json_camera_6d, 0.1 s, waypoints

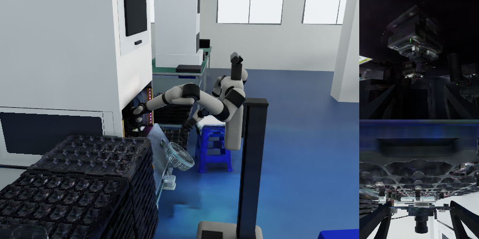R 18 83 2456, -74 62 26, -5 34 -94, 69. L -302 56 1838, -49 49 72, -73 23 -64, 55. Camera 782, 0 -94 -34
{"right": {"position": [0.018, 0.083, 2.456], "rotation": [0.666, 0.713, 0.219, -0.050, 0.336, -0.941], "gripper": 0.069}, "left": {"position": [-0.302, 0.056, 1.838], "rotation": [0.480, 0.841, -0.250, -0.731, 0.225, -0.644], "gripper": 0.055}}

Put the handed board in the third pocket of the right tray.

{"right": {"position": [0.019, 0.084, 2.460], "rotation": [0.673, 0.709, 0.211, -0.070, 0.345, -0.936], "gripper": 0.052}, "left": {"position": [-0.303, 0.061, 1.843], "rotation": [0.480, 0.839, -0.255, -0.736, 0.227, -0.638], "gripper": 0.056}}
